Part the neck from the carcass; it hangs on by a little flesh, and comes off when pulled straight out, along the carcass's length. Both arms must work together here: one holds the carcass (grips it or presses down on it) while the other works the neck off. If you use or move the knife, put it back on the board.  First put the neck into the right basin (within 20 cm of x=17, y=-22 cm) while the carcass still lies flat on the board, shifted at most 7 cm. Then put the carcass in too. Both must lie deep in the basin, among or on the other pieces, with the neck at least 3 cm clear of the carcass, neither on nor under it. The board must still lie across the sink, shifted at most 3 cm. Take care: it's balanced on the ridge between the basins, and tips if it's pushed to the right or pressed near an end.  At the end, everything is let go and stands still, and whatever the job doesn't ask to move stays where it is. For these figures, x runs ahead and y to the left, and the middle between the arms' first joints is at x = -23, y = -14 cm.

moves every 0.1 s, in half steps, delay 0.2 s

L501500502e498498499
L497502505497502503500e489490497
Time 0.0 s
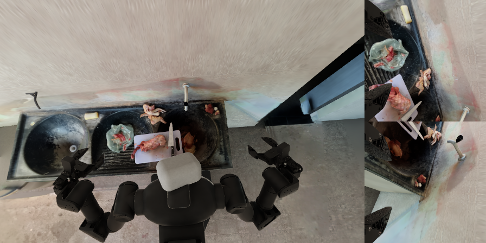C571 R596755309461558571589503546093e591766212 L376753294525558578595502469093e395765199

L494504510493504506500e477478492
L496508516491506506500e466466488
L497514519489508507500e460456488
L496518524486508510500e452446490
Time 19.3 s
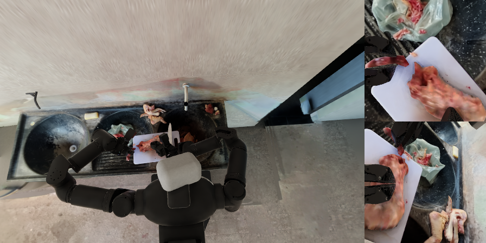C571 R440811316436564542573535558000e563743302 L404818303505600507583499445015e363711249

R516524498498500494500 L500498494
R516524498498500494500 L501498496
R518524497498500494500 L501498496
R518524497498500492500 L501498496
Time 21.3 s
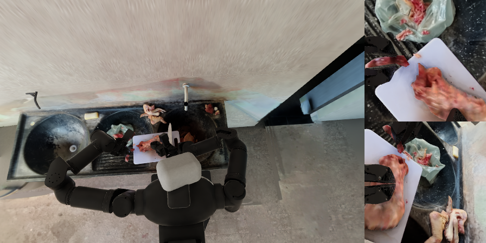C571 R440811316436564542573536558000e564743302 L403818301506600506583499445015e362711247

R526496497498502492500 L500474500
R534468495498500494500 L500446500
R555442496503498495500 L504430509
R567420497506498498500 L509428512
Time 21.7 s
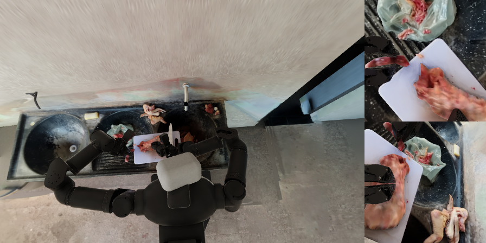C571 R444810314438567541575534557000e567741302 L403813300506600505583498445015e362710246

R553436498 L511450510502504499490
R532462502 L511472510
R523476500504498501500 L513484503
R523478500 L514484505502502499490
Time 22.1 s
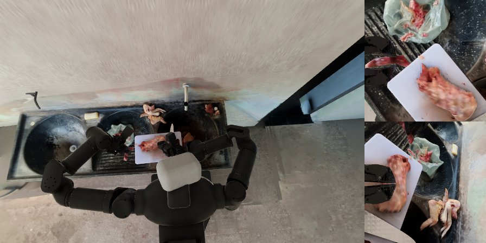C571 R455800314439567542575532558000e577734302 L405803301507600506583498444015e362708246

R522478498 L512484505
R523478500504498499500 L513484503502504499490
R525478500 L513486503
R521480501 L511488503
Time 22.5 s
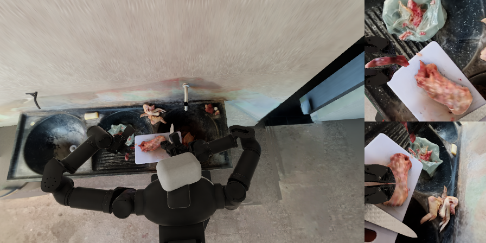C571 R460797313439567542575530559000e583732300 L408801302507600506582498443015e362707247

R520482499 L516490504502504501490
R520480499504498501500 L520492505
R524480498 L526494505502506499490
R522478498 L524494504
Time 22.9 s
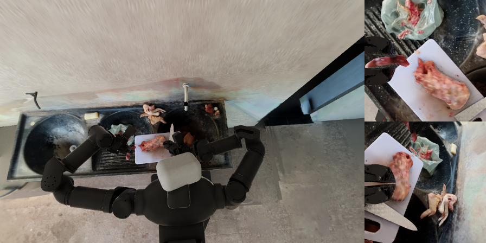C571 R464795313440567543575529559000e587729299 L410799302507599507581498441015e362706248

R523478500504498501500 L525494502499504498490e506482515
R523478500 L526496504501504498490e506482515
R525478500 L521496503502506499490
R518480499504498499500 L519496501
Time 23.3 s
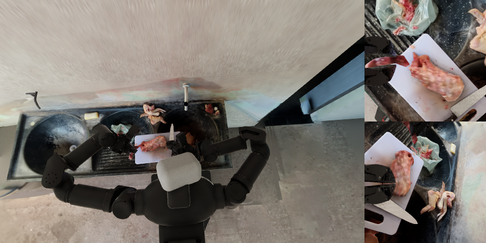C571 R470792313440567544575528560000e593726296 L416798303509599508579497439015e363704251

R518480499e518478491 L521498503500504500490
R522480498 L523500502502504499490
R525480500504498501500 L527500501502506499490
R525480500 L529500499
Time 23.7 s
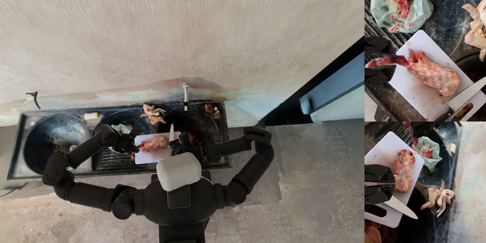C571 R475790312440567544575527561000e598723293 L420797303510599508578498437015e365703254

R523478500 L527500501500504500490
R523478500 L525500502500506500490
R524480498504498499500 L527500501
R520482499 L523500502502504499490
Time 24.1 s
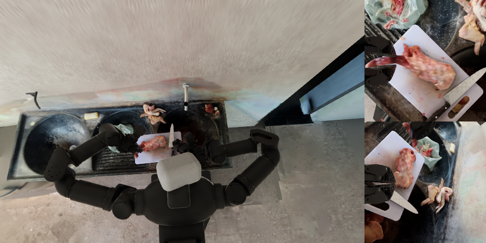C571 R480787312440566544574526561000e603720289 L426797304511599508575497434015e366702257

R518480499 L523500500502504499490
R522480498504498501500 L525500502502506499490
R525480500 L527500501
R525478500 L528500503499504498490
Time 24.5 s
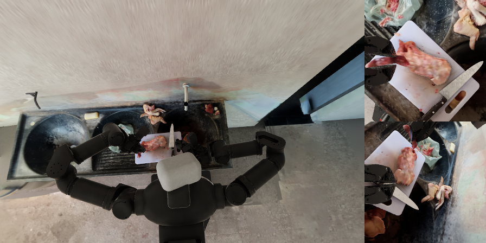C571 R485785312440567545574525562000e608717284 L431797304512599509574498432015e367701261

R523478500504500501500 L528500503499506498490
R523478500 L528498503
R522480498504498499500 L528498503502504499490
R521482501 L524498504
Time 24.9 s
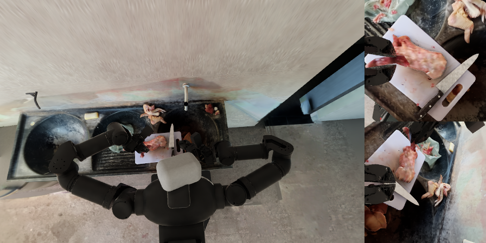C571 R491782311440566545574524562000e613715277 L436797304513599509572497430015e370700265

R519480501504498501500 L523500502502504499490
R521478501 L526500504502506499490
R523476502506498500500 L528498503502506499490
R523476502506498498500 L528498503502506499490
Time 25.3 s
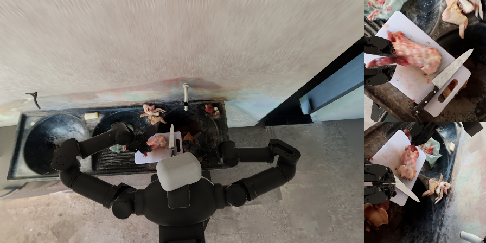C571 R495780311441566545574523563000e616713271 L441797305514599509570497429015e371700268

R523478502 L527498501
R523476502 L528500503501504498490
R525478502504498501500 L528500505501506498490
R519480503506498500500 L523500502
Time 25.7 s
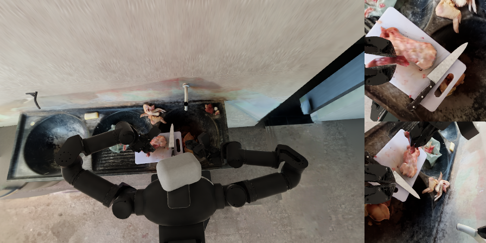C571 R500777310441566546574522564000e620711263 L446797305515598510568497427015e374699271

R519480503506500500500 L524498504502504499490
R521478501 L526498504
R525478502506498498500 L528498503502504499490
R526478504 L528498503502506499490
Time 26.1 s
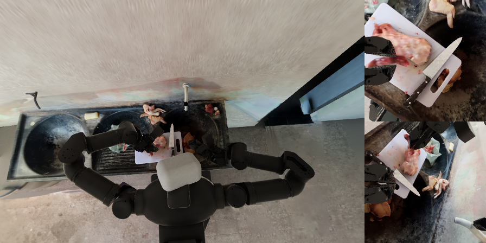C571 R505775310441566546574521564000e623711254 L451797305516598510566497425015e376699275

R526478504 L528498505502506499490
R526478504 L528498505
R525478502506500498500 L528500505502504499490
R519480503506500498500 L524500504
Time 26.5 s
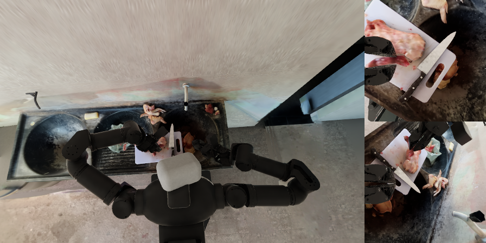C571 R510772310441566546573520565000e625710245 L456797306517598511564497423015e380698278

R519482501 L522500505502504499490
R523482500504498499500 L524498504501504498490
R527480501506498498500 L528498503501506498490
R526478504506498498500 L528498505
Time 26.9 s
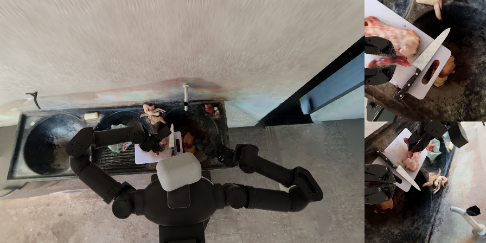C571 R516769309441566547573519566000e625711236 L462797306518598511561497421015e383698282

R528480505506500498500 L530498504502504499490
R528480503 L528500505502504499490
R528480503506500498500 L528500505502506499490
R521482503506498498500 L524498504
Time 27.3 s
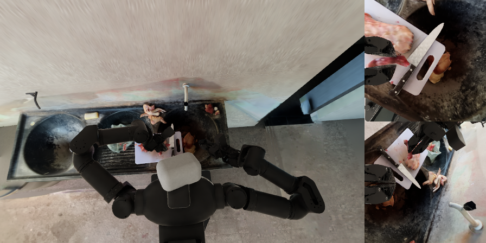C571 R521767309441565548573518566000e624711227 L467797307520597511559497419014e387698285

R524484504506498498500 L526498504502504499490
R526482504 L526498504501504498490
R531482506 L528498503
R530482504505500497500e490518470 L528498505502504499490
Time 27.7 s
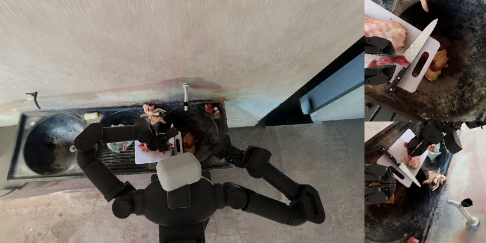C571 R525764308440564548572517567000e623712221 L472796307520597511557497418014e390698288

R530482504505500497500e490520470 L530500504502506499490
R529478507506500498500 L530500504
R531480506506500498500 L528498505502504499490
R528484505505502497500 L524498504502504499490
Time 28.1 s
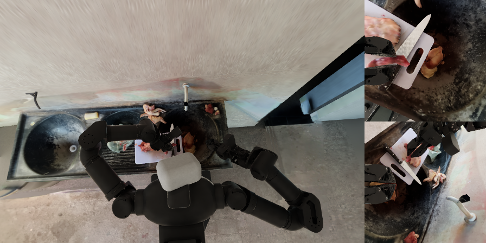C571 R530762308440564548572516568000e622715215 L477796308522597511554498416014e394698291

R528486505 L524498504501504498490
R528484503504500499500 L526500504501504498490
R530482504 L530498504502504499490
R532482504505500497500 L530498504502506499490
